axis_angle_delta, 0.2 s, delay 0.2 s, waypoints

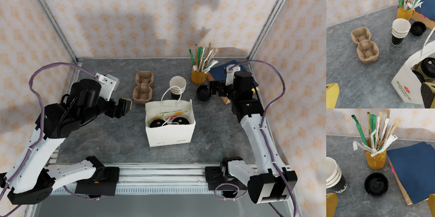R 347 -274 278, 85 8 -52, 9 -100 0, 92. L 210 155 373, 70 -38 -60, -47 -88 2, 82. Camera -176 -15 970, 49 1 -87, 0 -100 -1

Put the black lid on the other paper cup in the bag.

right position: 0.0 0.1 0.0; rotation: -0.13 0.99 0.02 0.1; gripper: 9.3
left position: -0.4 0.2 -0.5; rotation: 0.71 -0.04 -0.70 1.5; gripper: 8.2
